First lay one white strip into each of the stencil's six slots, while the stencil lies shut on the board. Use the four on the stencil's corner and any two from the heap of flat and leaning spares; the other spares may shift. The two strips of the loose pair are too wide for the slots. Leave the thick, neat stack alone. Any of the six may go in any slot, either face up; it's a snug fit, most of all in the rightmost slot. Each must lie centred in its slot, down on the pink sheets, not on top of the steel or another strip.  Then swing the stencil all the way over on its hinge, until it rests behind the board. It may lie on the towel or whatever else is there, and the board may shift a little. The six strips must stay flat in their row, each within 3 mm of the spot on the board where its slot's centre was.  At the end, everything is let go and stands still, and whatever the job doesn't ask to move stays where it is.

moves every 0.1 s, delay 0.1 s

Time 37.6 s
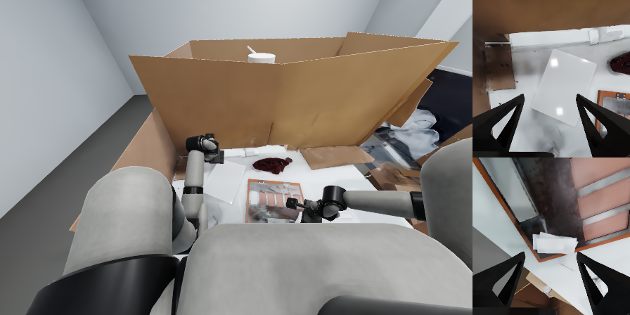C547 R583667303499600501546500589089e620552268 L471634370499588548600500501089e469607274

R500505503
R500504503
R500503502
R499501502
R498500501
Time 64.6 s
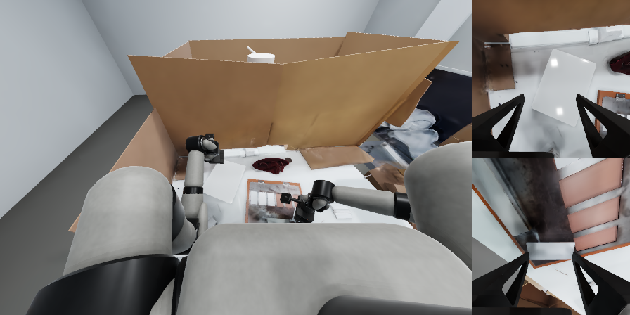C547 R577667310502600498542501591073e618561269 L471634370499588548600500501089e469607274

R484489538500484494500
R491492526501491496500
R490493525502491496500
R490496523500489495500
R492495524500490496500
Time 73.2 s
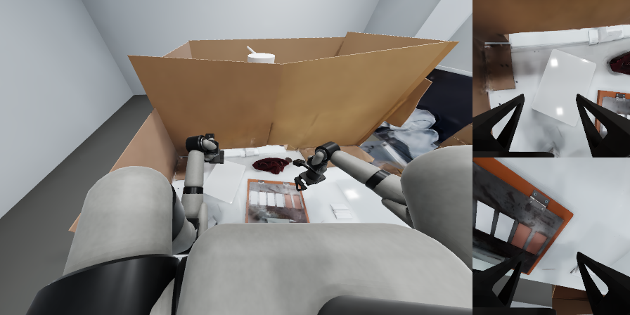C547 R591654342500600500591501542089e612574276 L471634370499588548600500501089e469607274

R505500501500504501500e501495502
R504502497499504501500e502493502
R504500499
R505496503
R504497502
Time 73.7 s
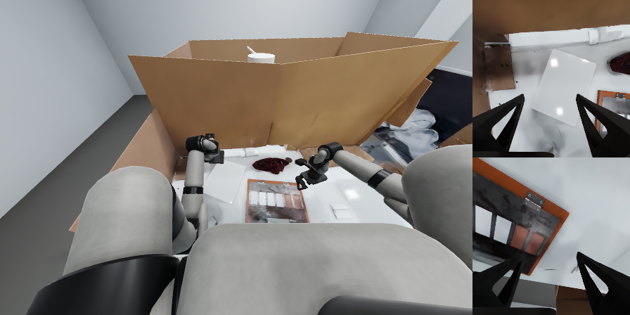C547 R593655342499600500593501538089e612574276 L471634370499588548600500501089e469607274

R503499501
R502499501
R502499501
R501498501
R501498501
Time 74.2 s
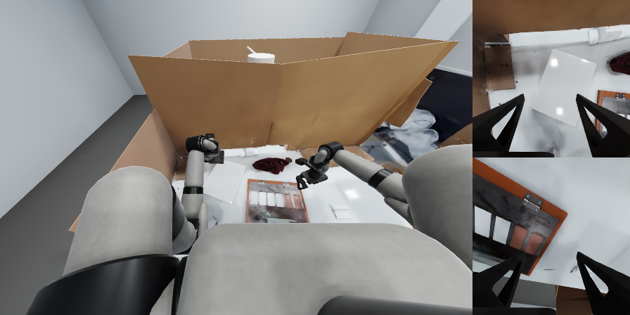C547 R593654342499600500593501537089e612573276 L471634370499588548600500501089e469607274

R501499500
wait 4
B502500494
B502500488
B503499483
B503498482
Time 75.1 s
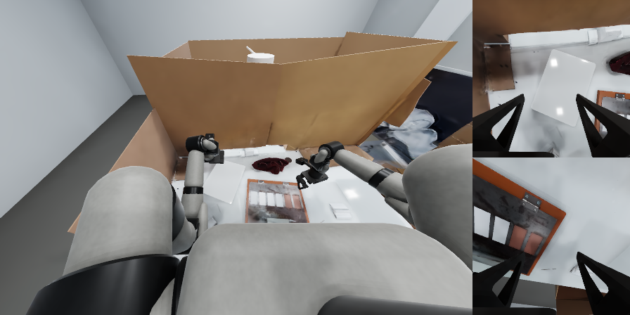C547 R594654342499600500593501537089e613573276 L471634370499588548600500500089e469607275

B504498482
B504498482
B504498482
B504497482
B504497482
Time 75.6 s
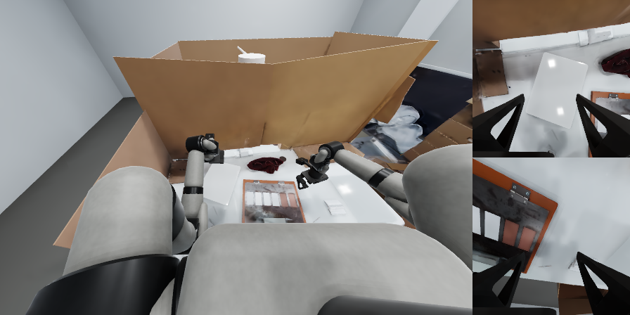C547 R592650339499600500593501536089e610569273 L469630368500588548600500500089e466603272

B504497482
B504497482
B504498482
B504498482
B504498482
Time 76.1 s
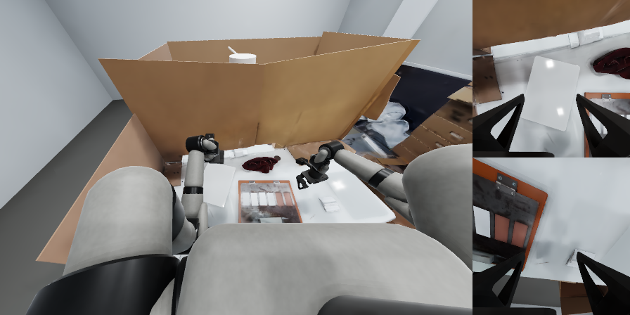C547 R592650339499600500593501536089e610569272 L470630368500588548600500499089e467603272

B504497482
B504497482
B504497482
B504498482
B504498482
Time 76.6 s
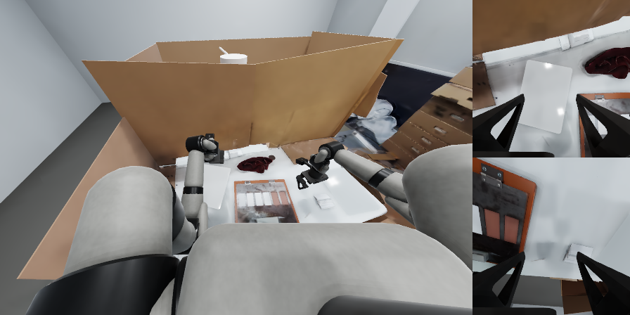C547 R588653342499600500593501536089e606572276 L466634371500588548600500499089e462606276

B504498482
B504497482
B504497483
B504497482
B504498482
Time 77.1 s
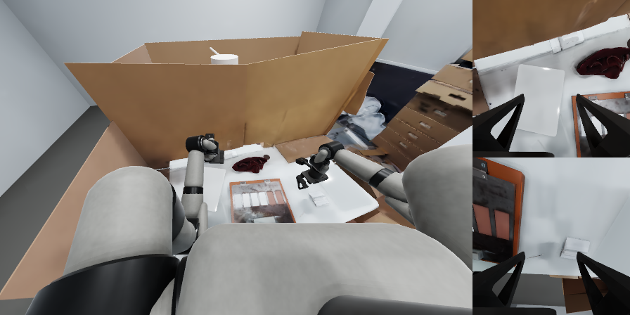C546 R588649345499600500593501536089e606567278 L466629374500588548600500500089e463601278

B504498482
B504498482
B504498482
B504498482
B504498482
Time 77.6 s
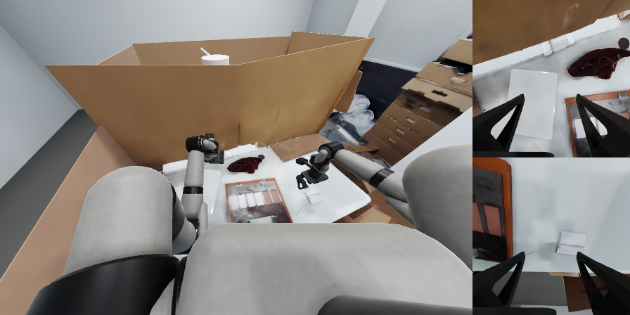C546 R590648348499600500593501536089e608566282 L467628377500588548600500500089e464601281

B504497482
B504497482
B504497482
B504498482
B504498482
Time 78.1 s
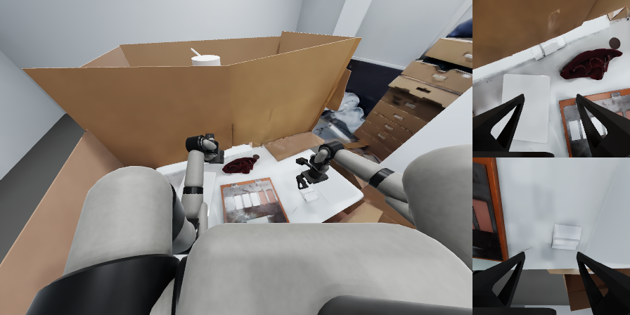C547 R592655344499600500593501536089e610574278 L470635374500588548600500499089e466608278

B504498483
B504498482
B504498482
B504498482
B504498482
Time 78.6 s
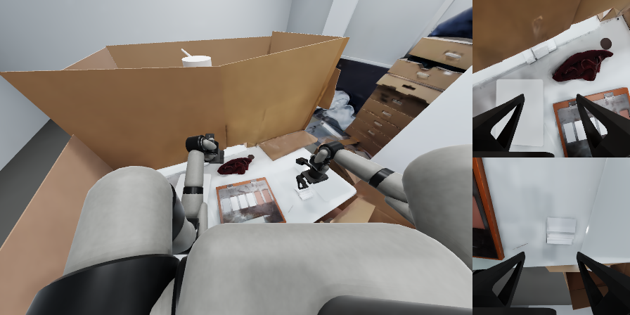C547 R592655344499600500593501536089e610574278 L470635374500588548600500499089e466608278

B504498482
B504498482
B504498488
B503499494
hold
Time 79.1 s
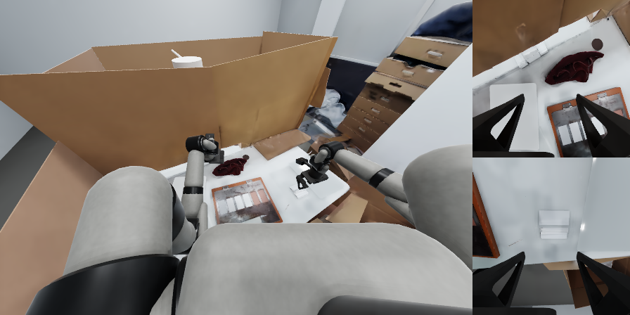C546 R590651342499600500593501536089e609570275 L468631370500588548600500500089e465604275

hold
hold
hold
R501504497
R501509494
R502520487
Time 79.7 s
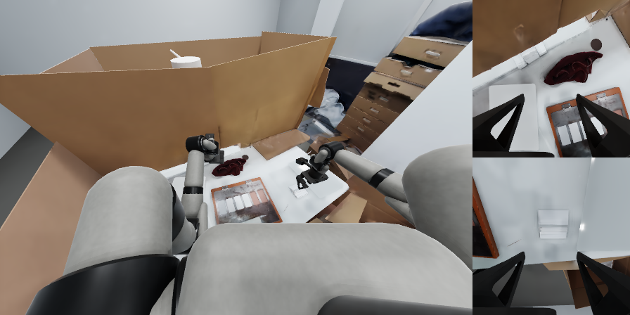C546 R590652342499600501593501536089e609570275 L467631370500588548600500500089e465604274

R503525484
R503521485
R502517494
R504515501e497498505
R502514502e496497507
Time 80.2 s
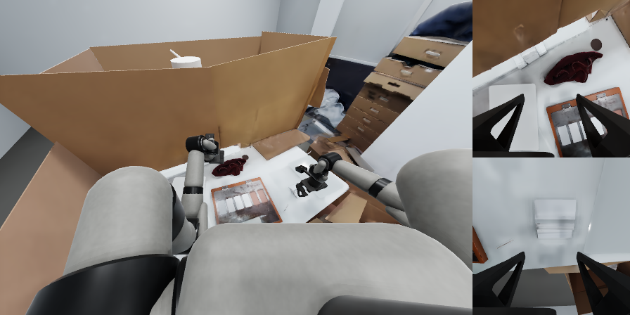C546 R593663336501600499593500536089e608573273 L467631370500588548600500500089e465604274

R498509505
R498504506
R499503505
R498505504
R497506505
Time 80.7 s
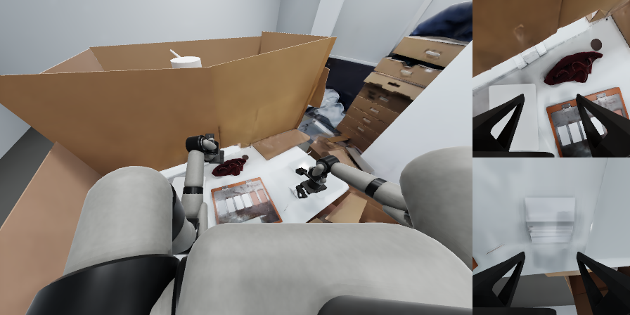C546 R593666337500600500593500536089e607573274 L467631370500588548600500500089e465604274

R498504505
R498503505
R498503505
R498502503
R497500502
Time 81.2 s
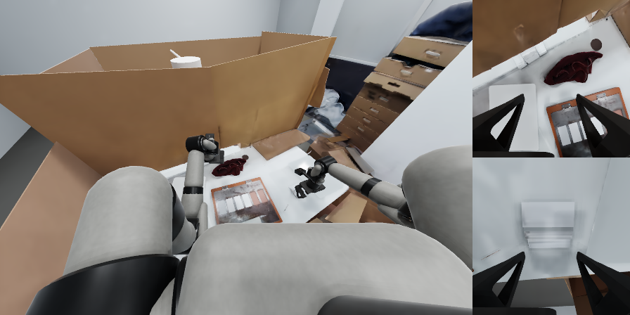C546 R593668339500600500593500536089e606574276 L467631370500588548600500500089e465604274

R498499501
hold
R499499501
hold
hold
hold
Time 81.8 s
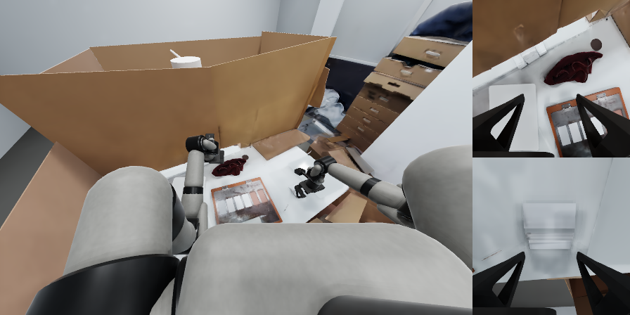C546 R593668339500600500593500536089e605574276 L467631370500588548600500500089e465604274

hold
R497501501
R494501502
R495503502
R499505502
R503506503
R500505504
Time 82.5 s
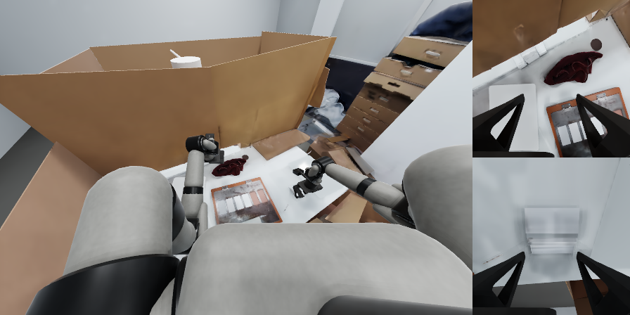C546 R592671340500600500593500536089e604575277 L467631370500588548600500500089e465604274

R499504505
R499502503
hold
hold
hold
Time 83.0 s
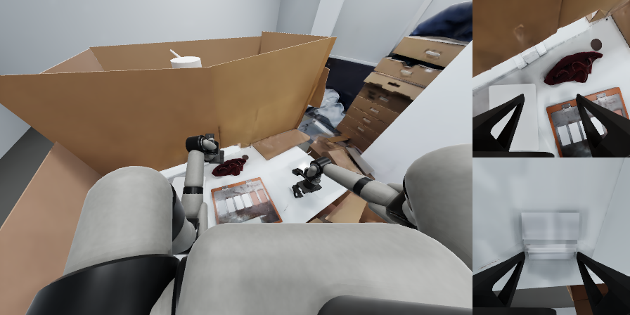C546 R591672341500600500593500536089e602576279 L467631370500588548600500500089e465604274

R501499500500501500480
R501499500500501500480
R500499499500500500490
hold
hold
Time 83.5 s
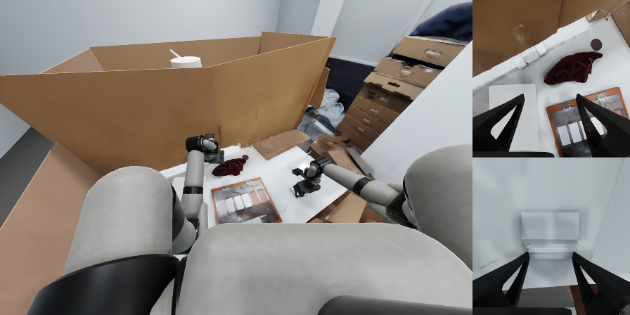C546 R591672341500600500593500536073e602575278 L467631370500588548600500500089e465604274

hold
R500499500500500500506
hold
R501498498
R501496497
R502494491
R509493484
R509482483
R505470486499498499500
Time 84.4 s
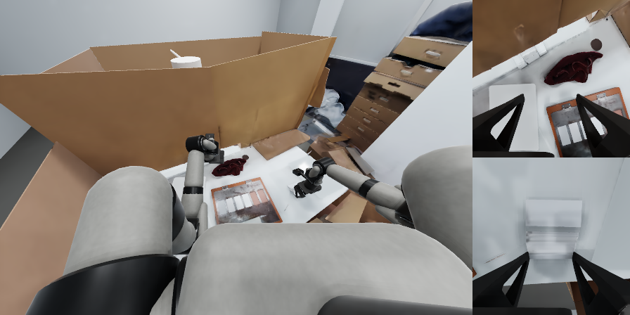C546 R591669338498600501593501536073e605574276 L467631370500588548600500500089e465604274

R493463494499491498500
R485462499500486497500
R477474501500483498500
R476486502500482498500
R477494501499482498500
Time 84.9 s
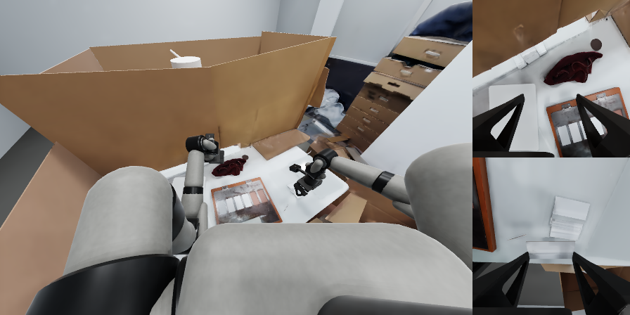C546 R584655335501600500584499555073e610565275 L467631370500588548600500500089e465604274

R474496502499482498500e492486516
R470494506501482499500
R472494509502482499500
R474495508501482499500
R471496506500482499500
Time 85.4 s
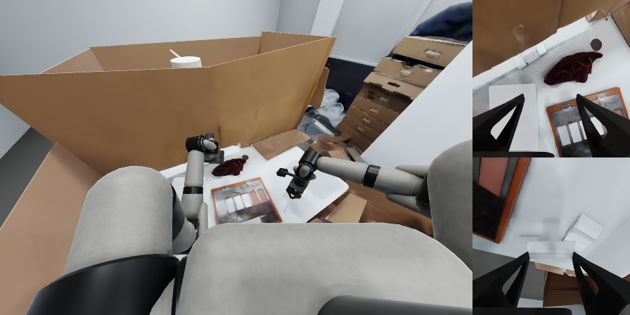C546 R572655334505600499562498578073e606560281 L467631370500588548600500500089e465604274

R472496506500482499500
R472496507501482499500
R473496506501482498500
R472497505500482498500
R471497505500482499500
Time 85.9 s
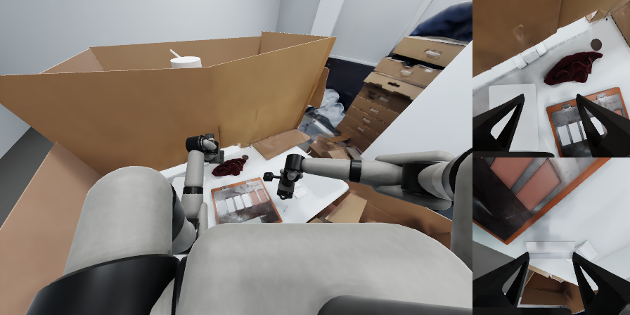C546 R558655334508600499534498594073e600557288 L467631370500588548600500500089e465604274

R472496507501482499500
R473497506501482499500
R472498505500482498500
R472501504500481498500
R470503505500481499500
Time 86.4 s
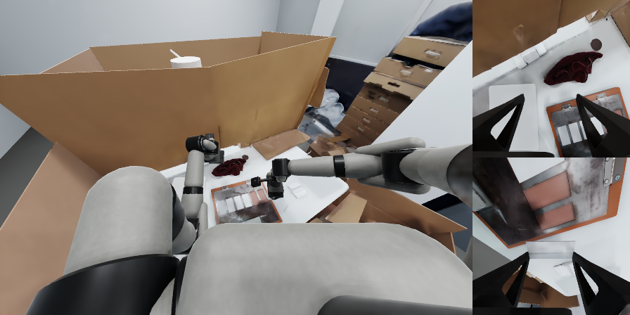C546 R545655335510600501503499600073e591554295 L467631370500588548600500500089e465604274

R471507504500482499500
R473508503500483498500
R482505501500489499500
R487506502500494500500
R490509503501496499500
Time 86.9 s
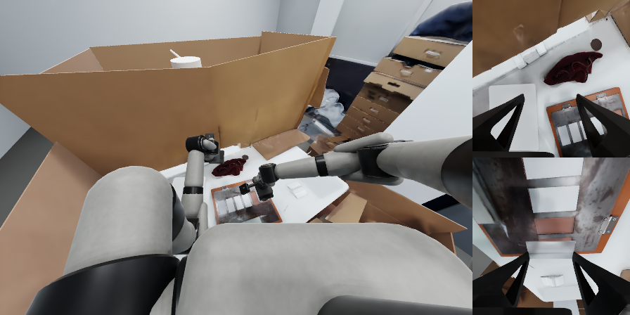C546 R532659335510599503477499597073e582554300 L467631370500588548600500500089e465604274

R492511501500496498500
R489511495499496500500
R493506498
R497505500
R497506501
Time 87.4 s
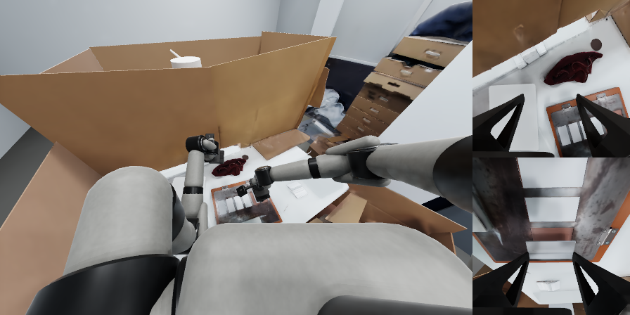C546 R530663335511599503473500596073e578557301 L467631370500588548600500500089e465604274

R495507499
R495506499
R496505500
R497504501
R497503501
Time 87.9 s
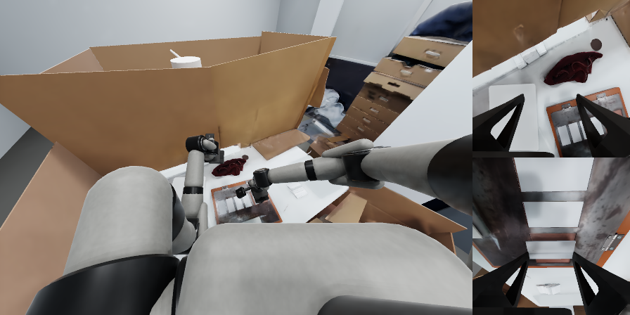C546 R528666335511599503473500596073e577560301 L467631370500588548600500500089e465604274

R498501501
R498500501
hold
hold
hold
hold
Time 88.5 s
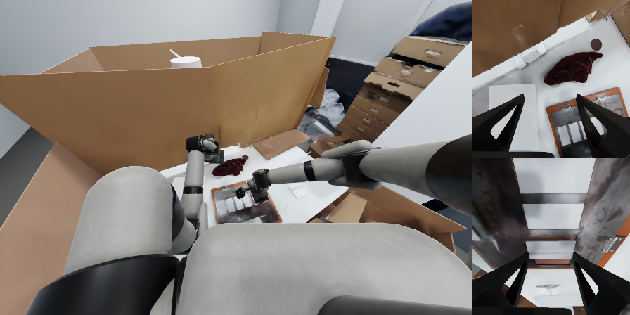C546 R528667335511599503473500596073e576560301 L467631370500588548600500500089e465604274

hold
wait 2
R500501500
R501504501
R501504500
R500502500
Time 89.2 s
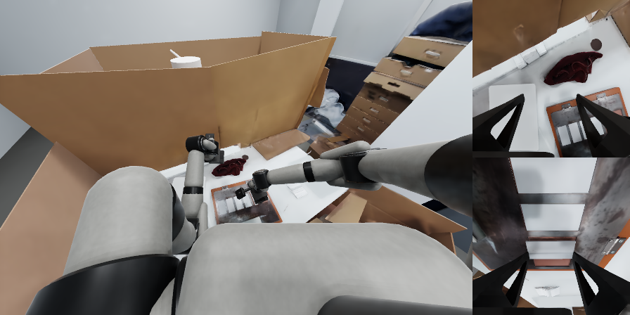C546 R528668335511599503473500596073e576561301 L467631370500588548600500500089e465604274

R499501501
hold
R499500501
R499500501
R498501500
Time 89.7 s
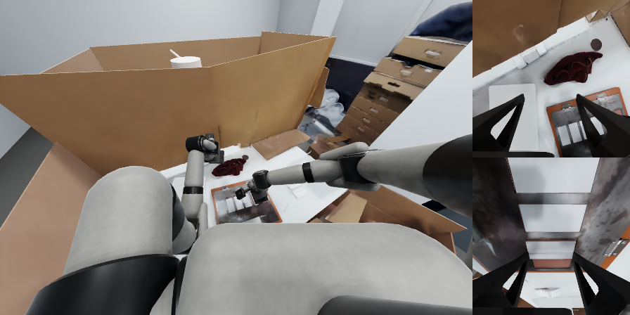C546 R528669335511599504472500596073e576562300 L467631370500588548600500500089e465604274

hold
R498500499
R498500500
R497499500
R497499500
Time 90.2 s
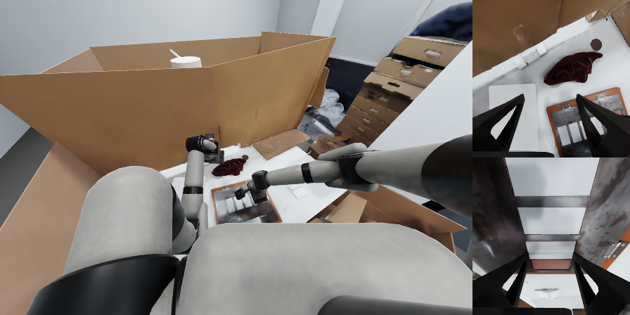C546 R527669335511599504472500596073e575562300 L467631370500588548600500500089e465604274

R497499500
R497499500
R497499500
R497499499
R497499500
R497499500
R498499500
R497499500
R496498500
R494497499
R494497500
R496498500
R496498500
R496497499
R497497499
R497498500
R497498500
R498498500
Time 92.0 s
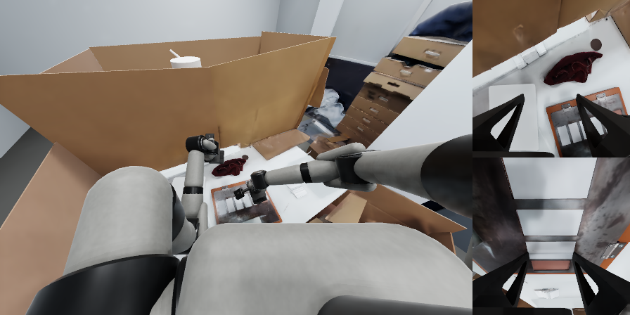C546 R527669335512599504473500596073e574562301 L467631370500588548600500500089e465604274

R498498499
R498498499
R498499499
R498499499
R498499499
R498499499
R498499499
hold
R499499500500499500517
R499499500500499500517
R501499500500500500511
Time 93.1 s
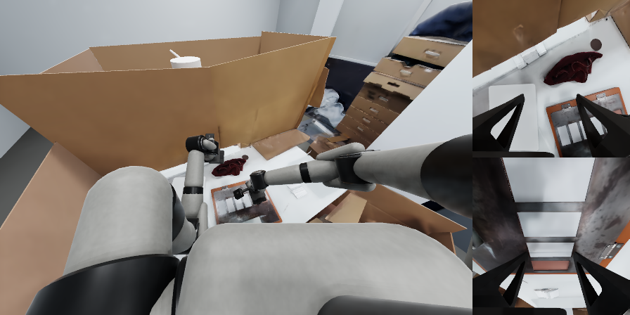C546 R525669335511599504472499596083e574562301 L467631370500588548600500500089e465604274

R508501501
R507501501
R504500501
R503500501
R503493501
R503486500
R512480501500506500500
R520478501500512500500
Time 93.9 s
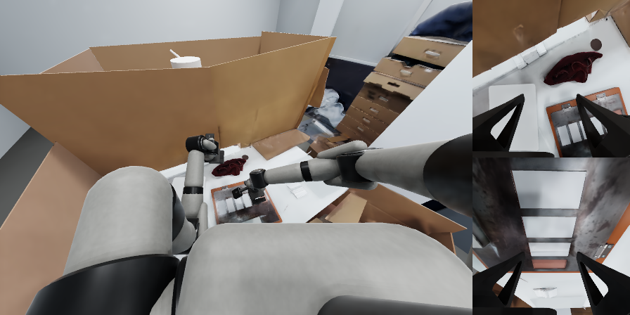C546 R524664334509600503473499596089e577560300 L467631370500588548600500500089e465604274

R531480502501517500500
R535481503502519500500
R536484500501520500500
R535486499500520501500
R534492496500520501500
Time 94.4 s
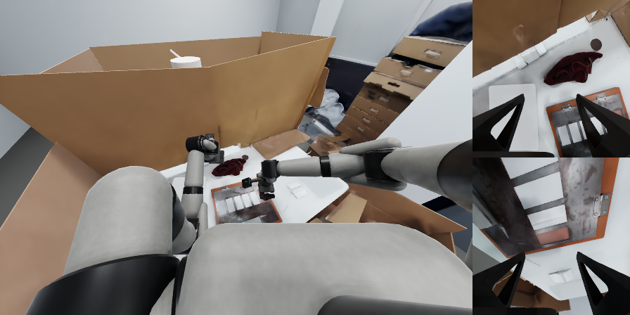C546 R537655336508600503502497600089e587557297 L467631370500588548600500500089e465604274

R535497496500520500500
R535501494499520501500
R534502494499519501500
R535502494500519501500
R533503494500520501500
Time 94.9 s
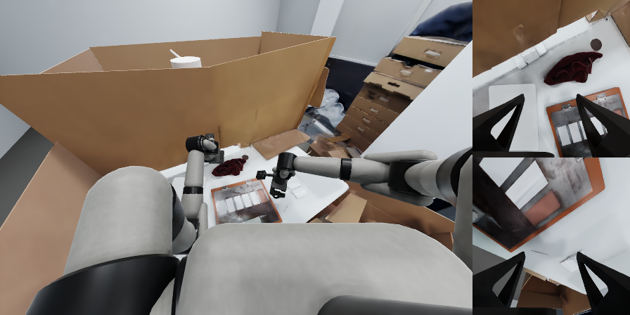C546 R553653337505600502536496593089e598559289 L467631370500588548600500500089e465604274

R533503493499520501500
R533504492498519501500
R533503492499519501500
R533503493499519500500
R532503491498519501500
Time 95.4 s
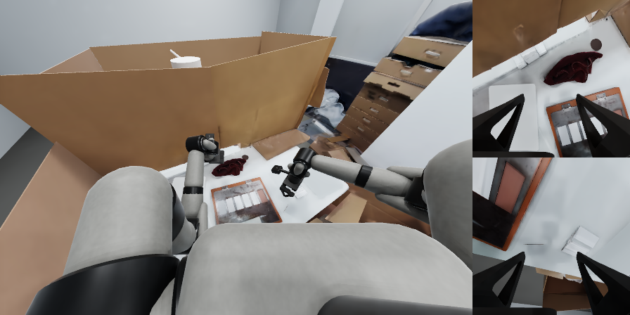C546 R568653337502600502566497575089e605565281 L467631370500588548600500500089e465604274

R531504491498519501500e510502486
R532503492499519501500e510499488
R533502496500519501500
R534511501500518500500
R528521499499516501500
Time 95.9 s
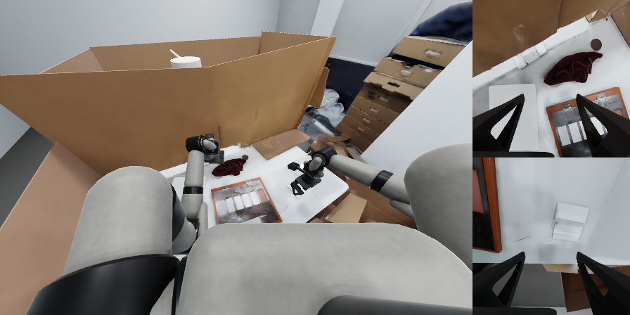C546 R584653337500600502587499548089e610567274 L467631370500588548600500500089e465604274

R516519496498510501500
R503517499499504501500
R498517505
R499516505
R499513503
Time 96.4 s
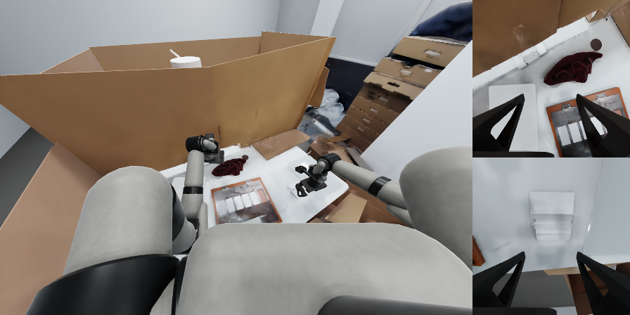C546 R591663337500600501593499537089e608571274 L467631370500588548600500500089e465604274

R498507504
R499505504
R499506503
R500507502
R499506502
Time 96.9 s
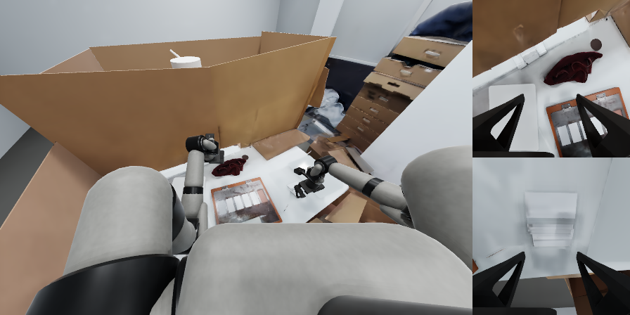C546 R591667338500600501593499537089e606573275 L467631370500588548600500500089e465604274

R499505503
R499505503
R498503502
R498501501
hold
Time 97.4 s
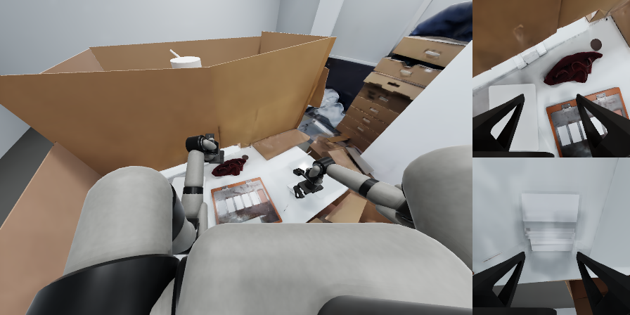C546 R591670339500600501593500537089e605574276 L467631370500588548600500500089e465604274

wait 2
R500502502
R499504503
R499506503
R498504503
R499503503
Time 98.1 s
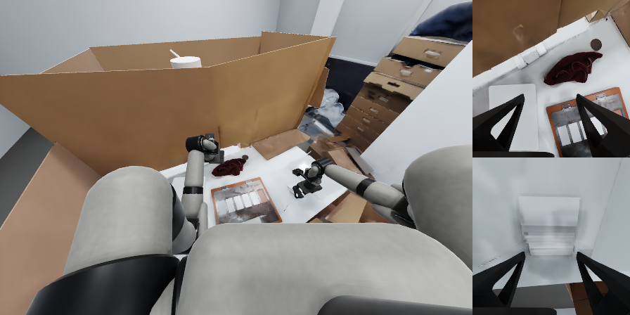C546 R591672340500600501593500537089e604575277 L467631370500588548600500500089e465604274

R500503504
R500502502
hold
hold
hold
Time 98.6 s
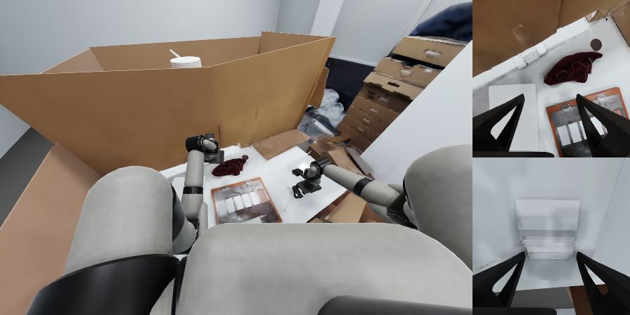C546 R592673341500600501593499537089e602575278 L467631370500588548600500500089e465604274

R499500500500500500480
R499500500500500500480
R500500500500500500490
hold
hold
